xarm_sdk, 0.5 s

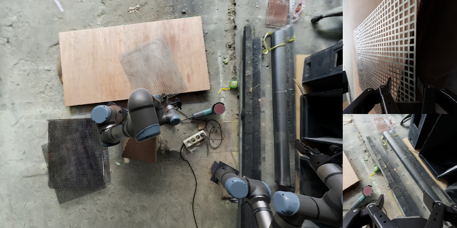R 375 -541 599, 49 0 -87, -1 -100 -1, 88. L 321 218 50, 44 56 -70, -43 -56 -71, 62. Camera 181 68 1331, 3 2 -100, 47 -88 -1
right.set_servo_cartesian([374.6, -541.5, 599.3, -179.7, -29.5, -0.5])
right.set_gripper_position(850)
left.set_servo_cartesian([321.3, 217.6, 50.5, -134.8, -0.1, -38.0])
left.set_gripper_position(602)

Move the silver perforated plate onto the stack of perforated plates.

left.set_servo_cartesian([325.9, 225.8, 42.0, -134.8, -0.1, -38.0])
left.set_gripper_position(212)
